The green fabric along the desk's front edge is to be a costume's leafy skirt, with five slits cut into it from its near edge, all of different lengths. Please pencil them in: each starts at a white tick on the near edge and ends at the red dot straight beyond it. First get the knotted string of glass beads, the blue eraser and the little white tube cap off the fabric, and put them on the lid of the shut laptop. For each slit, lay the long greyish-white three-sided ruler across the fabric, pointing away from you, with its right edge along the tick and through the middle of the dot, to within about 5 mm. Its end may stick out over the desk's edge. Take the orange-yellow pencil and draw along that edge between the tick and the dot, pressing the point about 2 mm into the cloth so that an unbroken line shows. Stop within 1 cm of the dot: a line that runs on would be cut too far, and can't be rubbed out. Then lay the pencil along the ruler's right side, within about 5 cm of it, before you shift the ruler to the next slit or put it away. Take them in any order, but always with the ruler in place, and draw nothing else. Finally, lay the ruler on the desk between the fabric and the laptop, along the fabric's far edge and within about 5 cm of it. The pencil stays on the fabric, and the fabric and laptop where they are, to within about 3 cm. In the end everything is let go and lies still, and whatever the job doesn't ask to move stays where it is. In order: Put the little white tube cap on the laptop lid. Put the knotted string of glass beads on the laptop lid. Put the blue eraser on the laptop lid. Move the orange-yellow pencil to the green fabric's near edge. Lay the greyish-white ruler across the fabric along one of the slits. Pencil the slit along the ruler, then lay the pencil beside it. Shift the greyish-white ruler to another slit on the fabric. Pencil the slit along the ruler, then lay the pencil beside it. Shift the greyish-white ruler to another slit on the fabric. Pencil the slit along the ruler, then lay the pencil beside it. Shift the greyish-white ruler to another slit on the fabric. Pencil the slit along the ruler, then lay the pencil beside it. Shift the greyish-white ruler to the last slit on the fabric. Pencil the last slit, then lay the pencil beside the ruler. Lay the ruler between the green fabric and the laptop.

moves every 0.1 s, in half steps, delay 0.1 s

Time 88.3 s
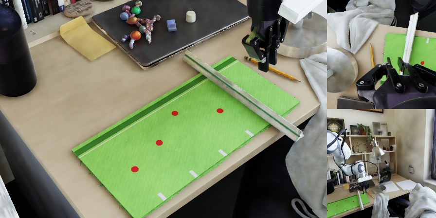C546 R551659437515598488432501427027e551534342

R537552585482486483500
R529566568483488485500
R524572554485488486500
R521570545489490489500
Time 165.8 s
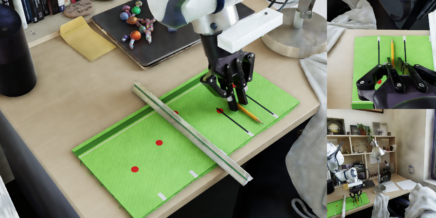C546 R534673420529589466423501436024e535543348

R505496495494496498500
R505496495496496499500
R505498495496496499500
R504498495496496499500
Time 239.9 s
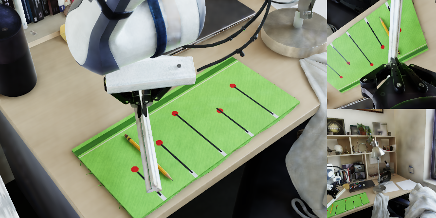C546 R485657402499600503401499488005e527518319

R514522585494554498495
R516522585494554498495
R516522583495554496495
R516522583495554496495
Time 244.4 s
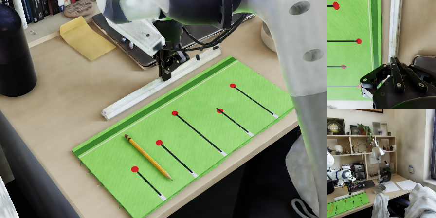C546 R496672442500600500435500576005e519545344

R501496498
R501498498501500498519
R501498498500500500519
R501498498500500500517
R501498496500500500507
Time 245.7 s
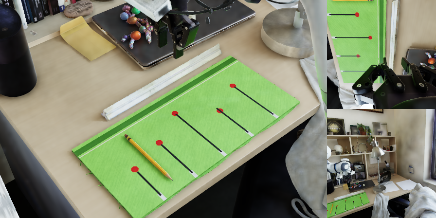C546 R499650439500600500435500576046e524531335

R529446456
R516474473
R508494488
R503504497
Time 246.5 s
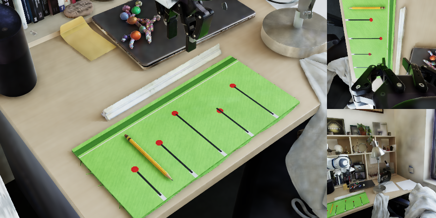C546 R504640432500600499435501576051e527523327

R500502508
R500502508
R500504506
R498504506
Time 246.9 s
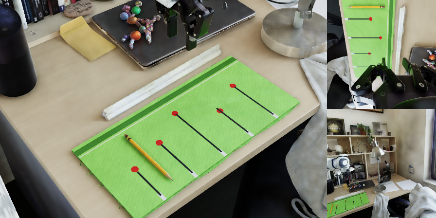C546 R504640432501600500435501576051e527523327

R499504504
R498504501
hold
hold
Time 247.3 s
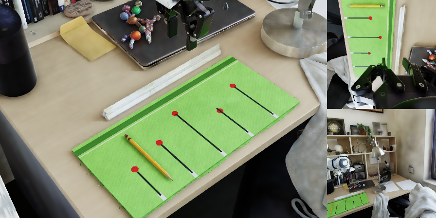C546 R504641432501600500435501576051e527523327

hold
hold
hold
hold
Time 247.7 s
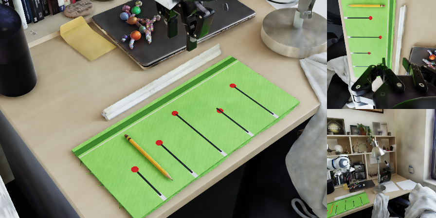C546 R504641432501600500435501576051e527523327

hold
hold
hold
hold
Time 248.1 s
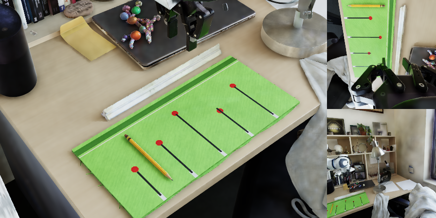C546 R504641432501600500435501576051e527523327

hold
hold
hold
hold
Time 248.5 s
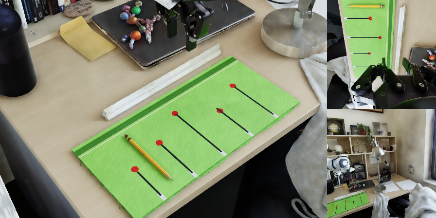C546 R504641432500600500435500576051e527523327

done
